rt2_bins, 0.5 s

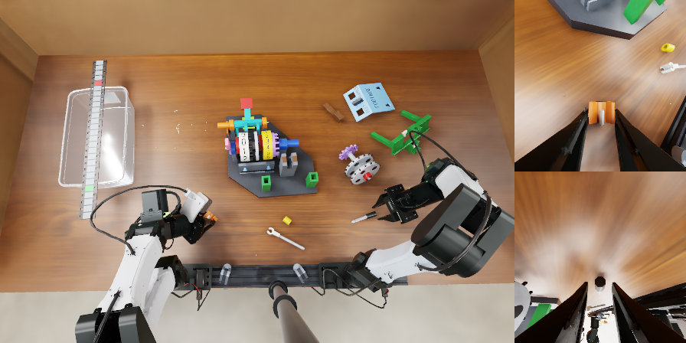R 174 -342 27, -13 41 -90, -95 -31 0, 34. L 158 170 27, 27 -56 -78, -62 -72 31, 37. Camera 29 18 894, 30 0 -95, -1 -100 -1

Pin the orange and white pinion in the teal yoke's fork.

0 126 132 123 129 130 129 167 128 128 128 128 128 128 255
